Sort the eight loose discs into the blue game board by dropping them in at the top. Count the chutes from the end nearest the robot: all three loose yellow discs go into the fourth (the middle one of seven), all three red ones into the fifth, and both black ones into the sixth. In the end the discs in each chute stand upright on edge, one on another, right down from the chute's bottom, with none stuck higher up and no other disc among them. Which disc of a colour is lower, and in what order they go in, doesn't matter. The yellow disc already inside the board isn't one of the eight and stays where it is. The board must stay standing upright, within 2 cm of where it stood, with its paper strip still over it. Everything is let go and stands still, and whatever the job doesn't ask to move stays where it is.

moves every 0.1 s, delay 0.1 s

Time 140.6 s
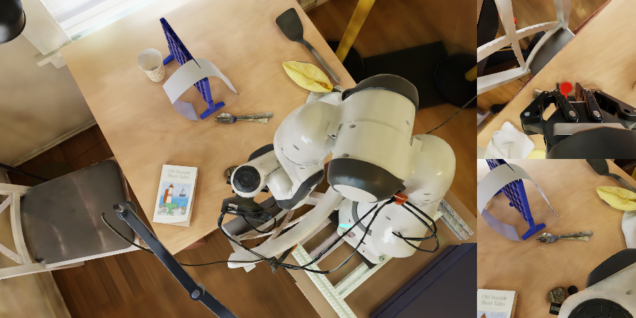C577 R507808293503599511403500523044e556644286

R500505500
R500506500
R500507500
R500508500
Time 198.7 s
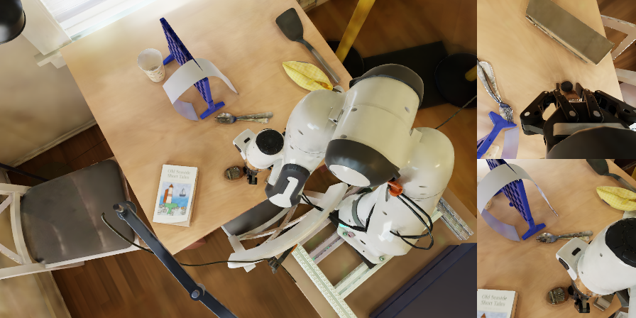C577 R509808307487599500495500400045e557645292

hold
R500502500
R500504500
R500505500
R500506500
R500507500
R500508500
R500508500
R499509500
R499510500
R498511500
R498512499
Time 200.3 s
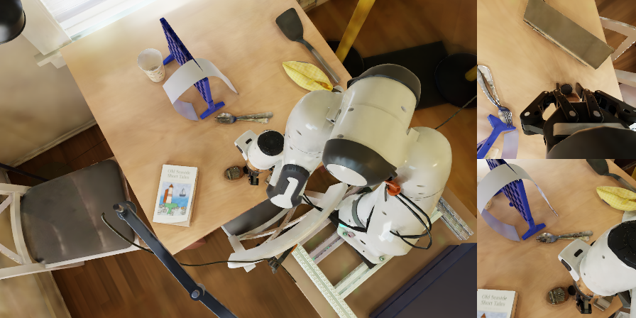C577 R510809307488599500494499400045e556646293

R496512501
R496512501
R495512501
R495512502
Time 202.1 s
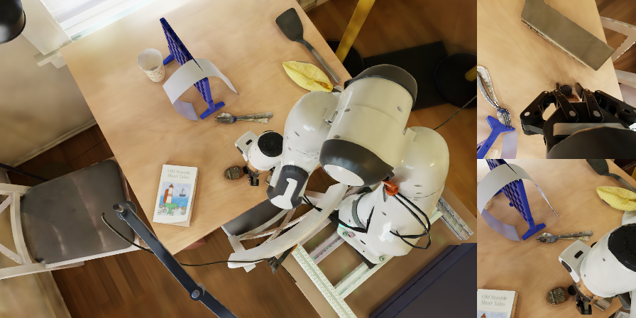C577 R510810306488599500494500400045e555646293

R494513503
R494511503500500500460
R494512503500500500460
R495512501499500499460
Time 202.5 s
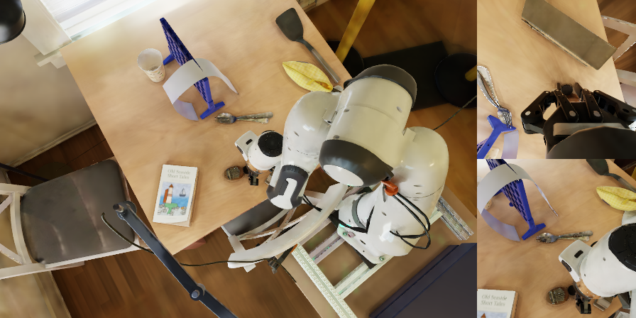C577 R510810307487599501494500400036e555646293

R496510500499500499470e488511506
R496510500499500499470
R496510500499500499470
R496510500
R496510500
R496510500
R496510500
R496510500
R496510500
R496509500
R496508500
R500500500500500500490
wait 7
R500487500
R500474500
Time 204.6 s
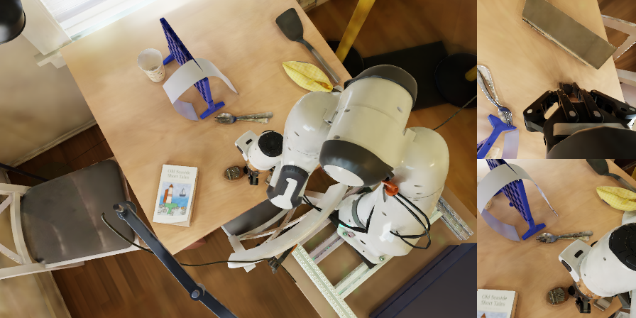C577 R509810307487599501494500400031e556646293

R500458501495505498490
R500446502489511497490
R499440510485516495490e572467492
R499436518482520494490e563470479
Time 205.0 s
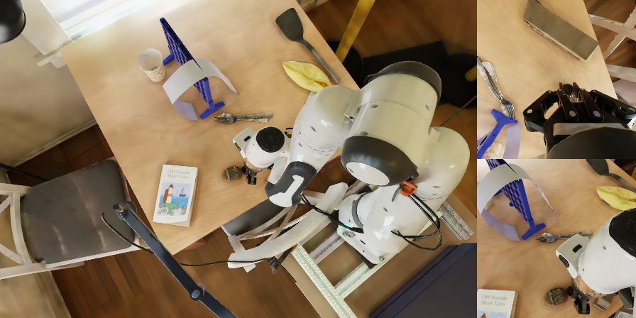C577 R508802306487599497490496401031e565641291

R496435524479521493490e548476472
R489434526477521494490e534482471
R480436527477519496490
R476442525478518497490
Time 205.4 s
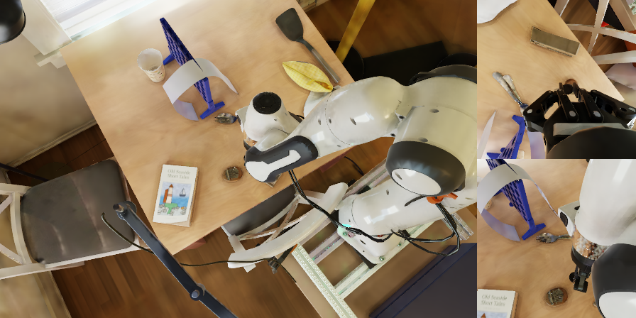C577 R509786313492598482468480407031e579634287

R473449523478517498490
R471453524477518498490
R469455527477520498490
R467457530476520498490
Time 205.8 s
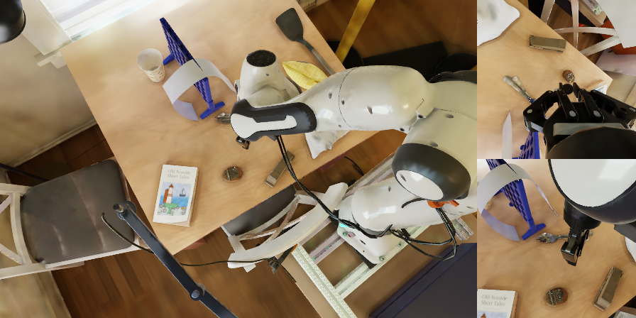C577 R506770321493594466451467419031e582633285

R465459532475521499490
R463461533474521499490
R462463535474521499490
R461463537474521499490
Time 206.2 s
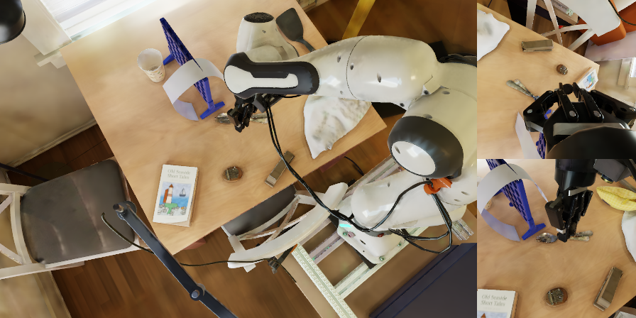C577 R501758330489587452434457438031e583636294

R461464539474521499490
R461464540474521499490
R461465542474521499490e494538557
R461465544474521499490e493540555
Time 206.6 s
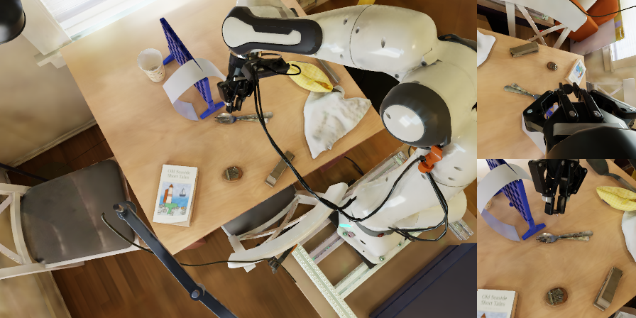C577 R495749341480577439422450463031e584641307

R461468544475520499490
R460471543476519499490
R466478533481514500490
R467480534481513500490
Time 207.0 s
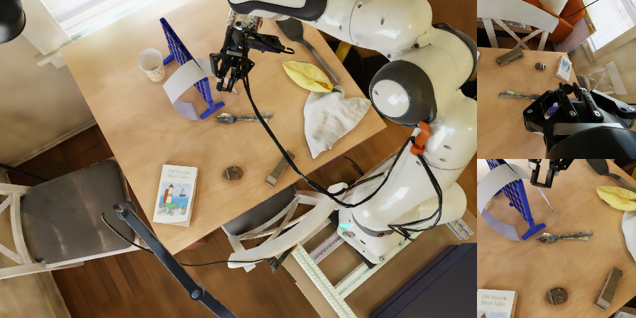C577 R488740352469565430415448489031e583649318

R466479536480514499490
R470482531483512500490
R469482535482513500490
R469482538481515499490
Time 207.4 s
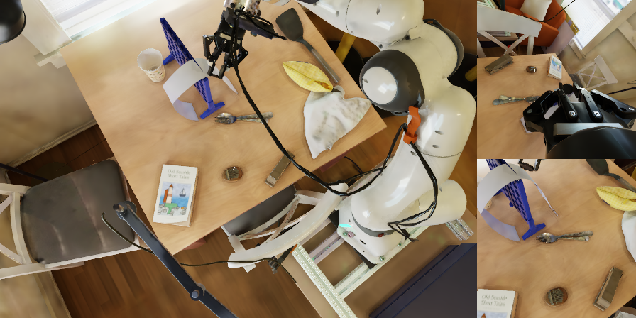C577 R482735361461556427414450508031e582656325

R472484533483512500490
R471485537482513500490
R469485540481514499490
R473488535483512500490
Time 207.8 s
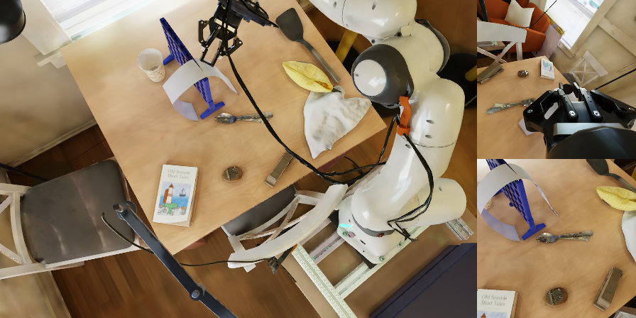C577 R476731369453548426414455526031e580664331

R471489538482513500490
R469491541481515500490
R473492536484512500490
R472495539483513500490
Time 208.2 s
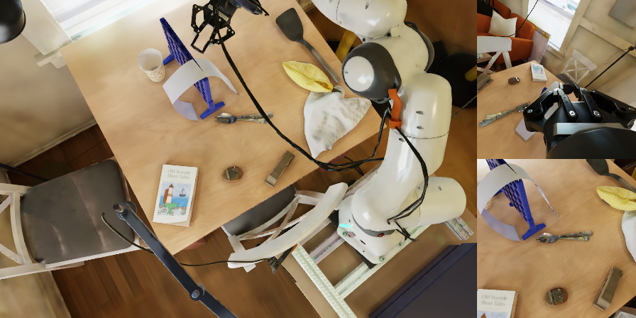C577 R469728378444539427418463543031e578673336

R470498541482514499490
R474498536484512500490
R472504538483514500490
R470508541482515500490
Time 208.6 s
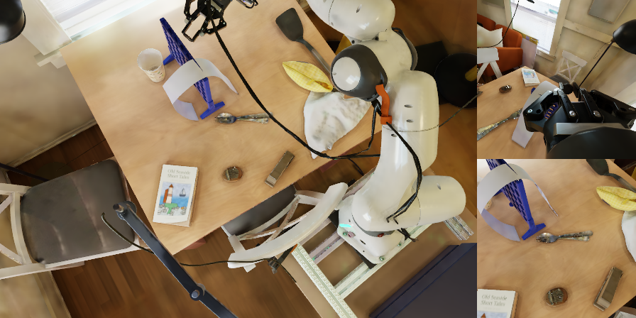C577 R463727387436532430423472557031e574682339

R474508536485514500490
R472515536485515500490
R473518534485515500490e479553503
R474519532485514500490
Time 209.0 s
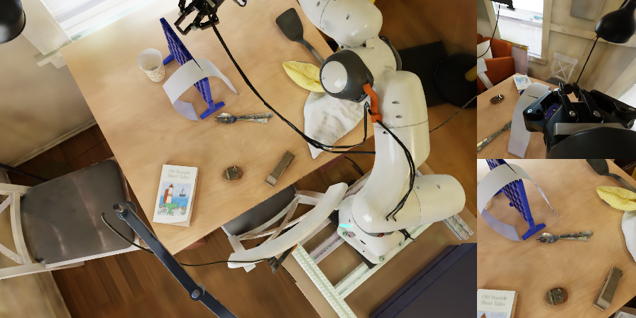C577 R456730394429525434430482569031e571692341

R481515526489511501490
R484515522490510501490
R486514520491510501490
R488513519492509501490
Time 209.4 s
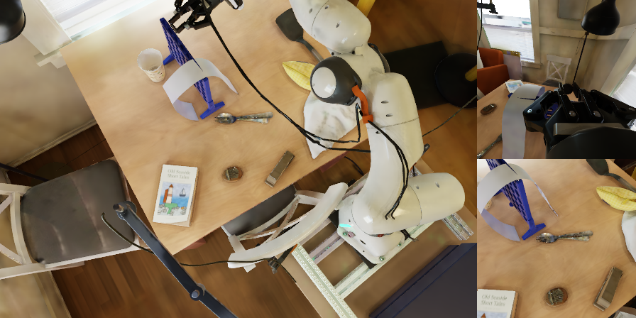C577 R451734399424520439436490576031e567700341

R490512517492509501490
R491511516493508501490
R491511514493507501490
R492511513493507501490
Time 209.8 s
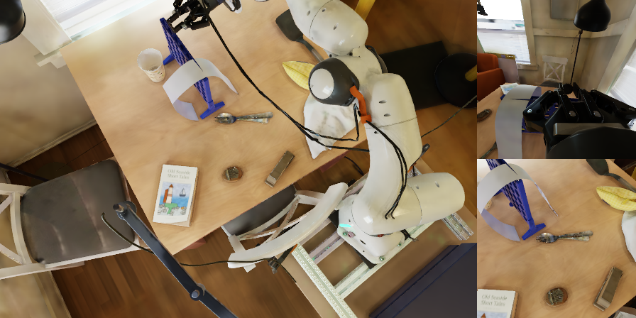C577 R449737401420518442440495580031e567702341

R492511513493507501490
R493510513494507501490
R495508511495506501490
R496506510495504502490
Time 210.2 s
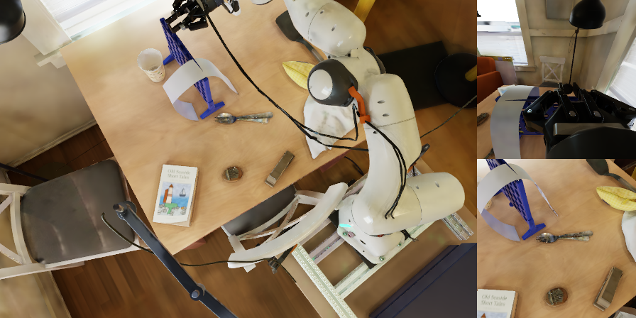C577 R448739402419517444443498582031e566703341

R497504508496504502490e498511500
R497504508496503502490e498511500
R498504508496503502490
R498504508496503502490
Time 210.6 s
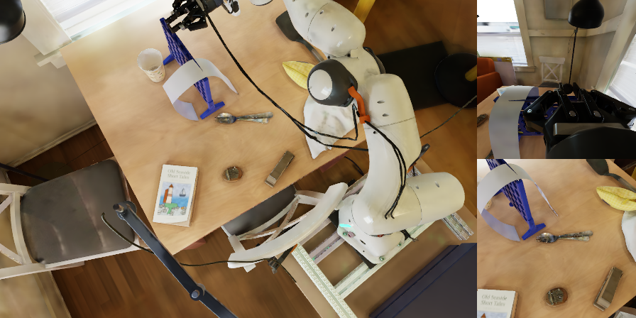C577 R447740403418517445444499583031e566703341

R498503508497503502490
R498502507498503502490
R498500505
R498498502
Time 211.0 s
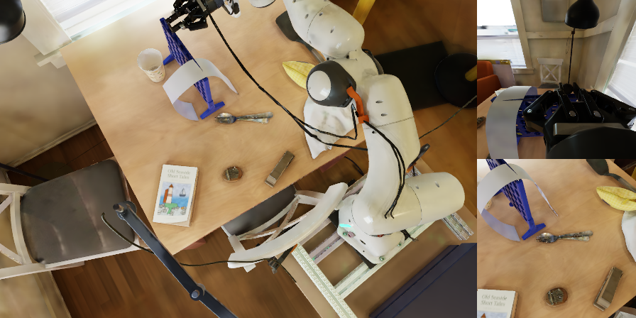C577 R447741404417514447446500584031e566705342

R499497500
R499497499
hold
hold
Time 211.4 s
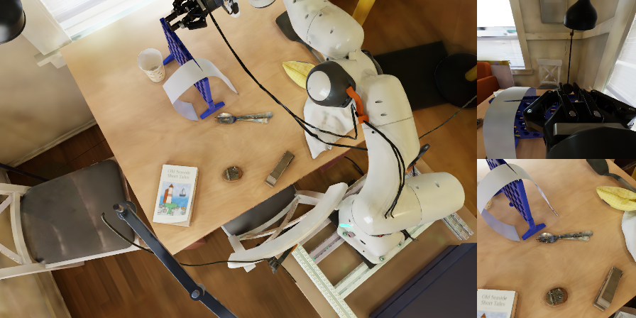C577 R447740405416513447447500585031e566706342

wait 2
R501503498
R501505498
R501507498
R501509497
R501511497
R502513497
R502513497
R502513497
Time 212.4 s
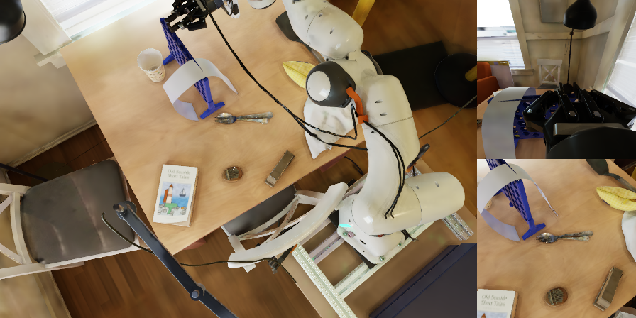C577 R446742405416513447447501585031e566707342

R502511498
R502509498
R502507498
R502506498
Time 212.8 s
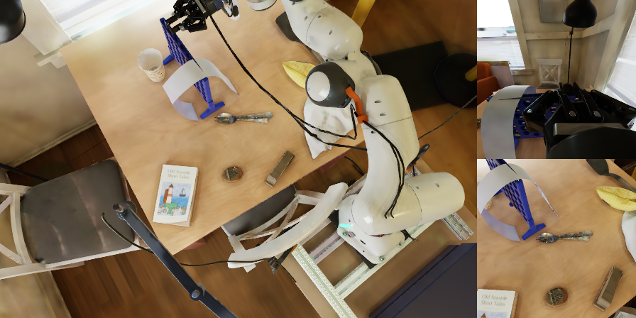C577 R447743405416513447447502585031e566707342

R502506498
R502506498
R502506498
R502505499
R502504499
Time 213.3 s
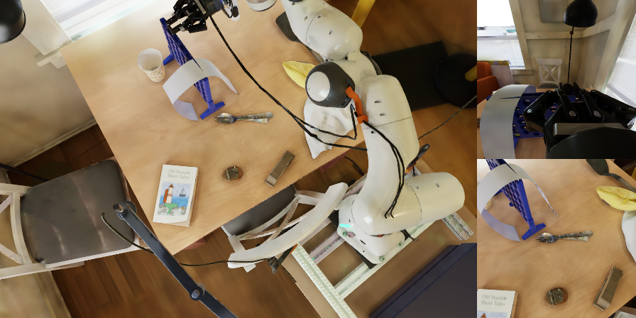C577 R447744404416513447447501585031e566707342

R501502500
hold
hold
hold
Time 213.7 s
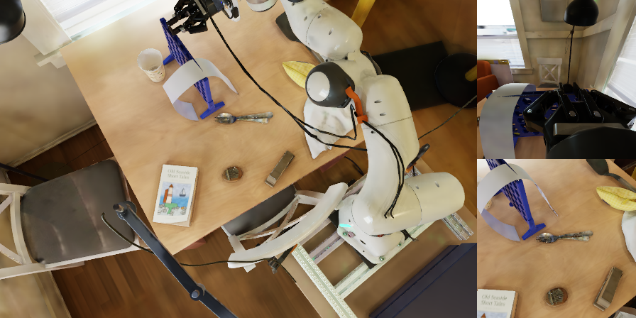C577 R447745404416513447447500585031e566707342

R501500500501499499514
R501500500500499499514
R500499500500499500514
R500498500500500500507
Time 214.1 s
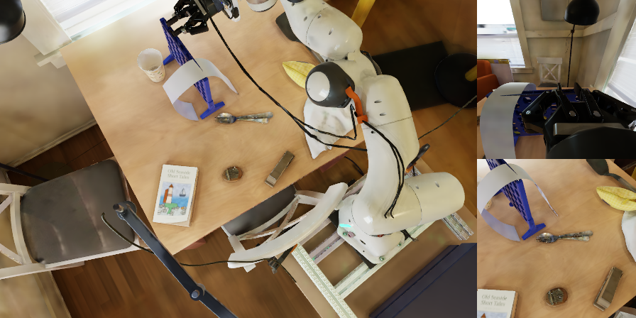C577 R447745404416514447447500584041e566707342

R500498500e499501500
hold
hold
hold
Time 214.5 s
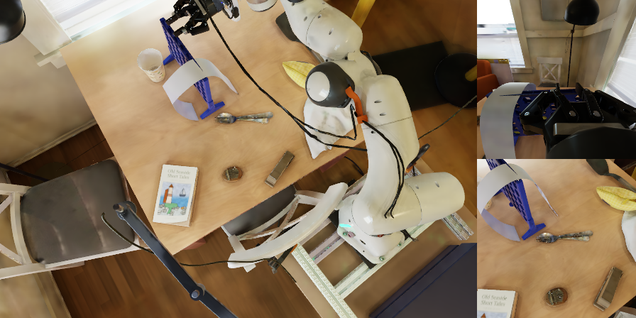C577 R447745404416514447447500585045e566707342

hold
hold
hold
R509495503501500498516
R518491507502499497516
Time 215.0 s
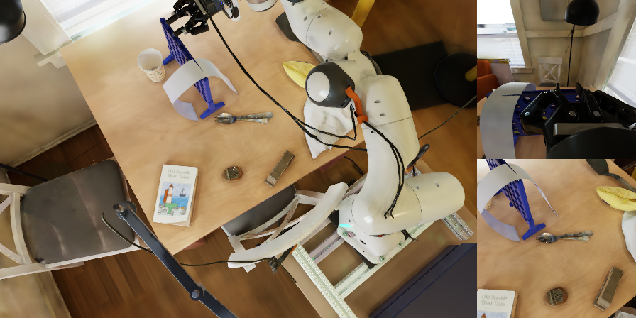C577 R447745404416514447447500585047e566707342

R532490508506499490512
R544490508510499484500
R552495503512499480500
R557499498512499477500
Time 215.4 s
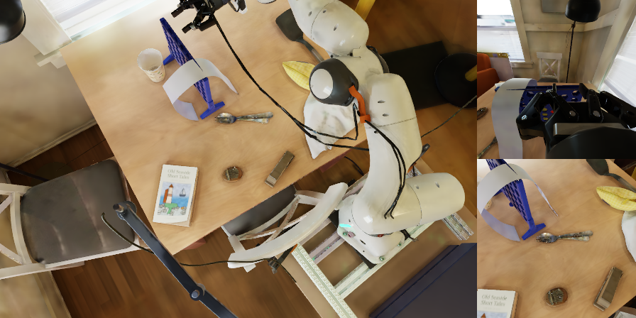C577 R454743408418524448446498584061e569701342

R547503493509500481500
R547510490509500481500
R547516489510500480500
R541517488509500483500
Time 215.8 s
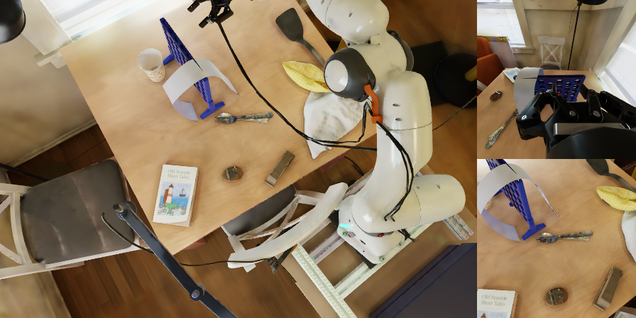C577 R467742410425544451445498583061e574686340

R539516489509500484500
R536515490509500485500
R534515491509500486500
R529513491508500488500
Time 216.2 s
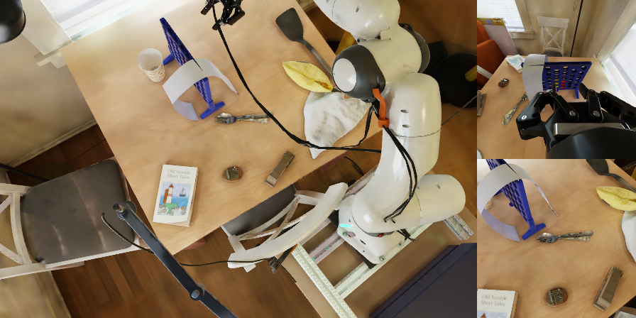C577 R477745410433559455445500583061e576676337

R524512491507500489500
R520512492507499490500
R516512493506499491500
R514512494506499492500
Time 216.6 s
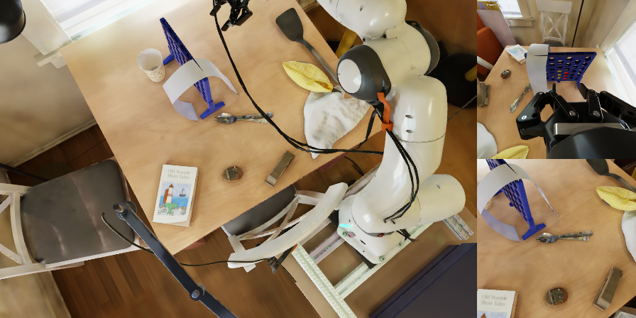C577 R483747410439568459444500583061e577670334

R513512494505500492500
R513512494505500492500
R512511494505500492500
R509508494503500494500
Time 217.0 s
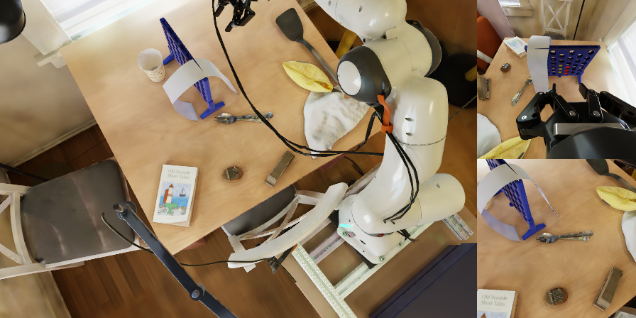C577 R486749411443573462444499583061e577668333

R507506493502501496500
R505506493501501497500
R505506493501501497500
R504506492
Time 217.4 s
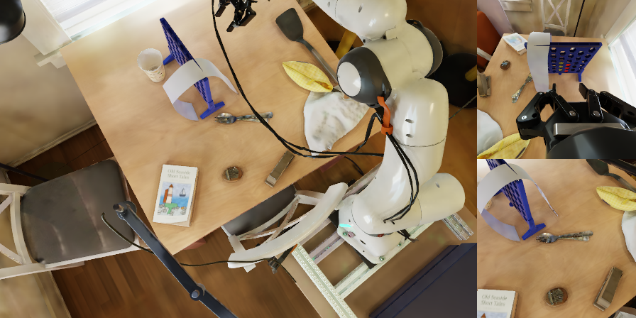C577 R487749411445575463444499583061e576667332

R504506492
R503505492
R502503493
R501502496
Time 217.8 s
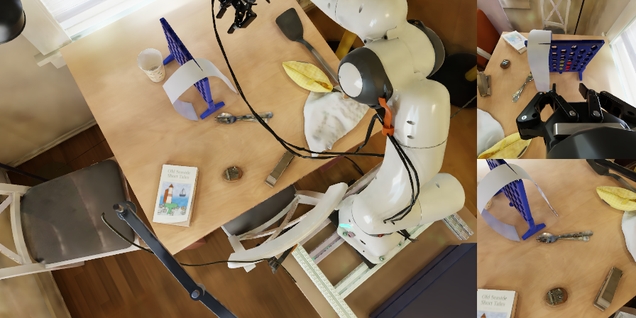C577 R488750410447577464444500583061e577666331

R500501498
hold
hold
hold
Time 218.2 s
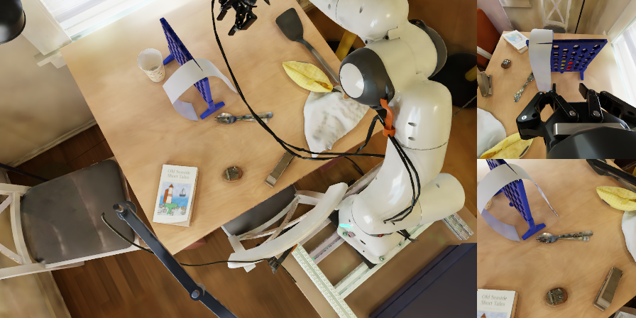C577 R488751409447577464444500583061e577664330

hold
hold
hold
hold
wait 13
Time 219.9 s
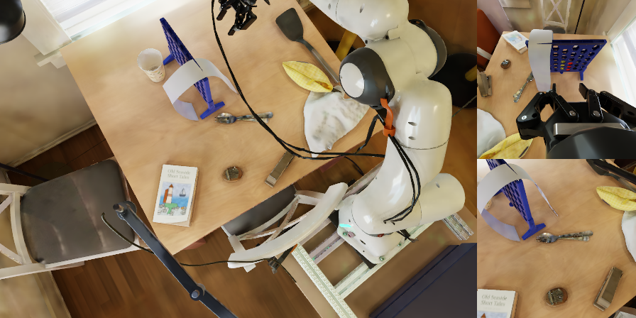C577 R488751409447577464444500583061e577665331

hold
hold
hold
hold
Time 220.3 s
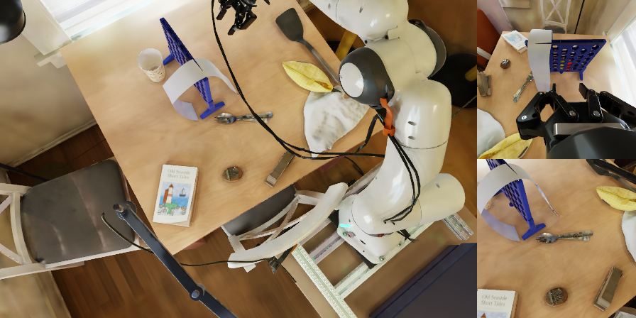C577 R488751409447577464444500583061e577665331

hold
hold
hold
hold
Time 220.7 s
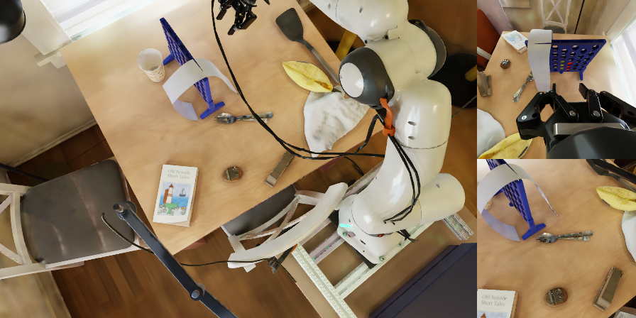C577 R488751409447577464444500583061e577665331

done
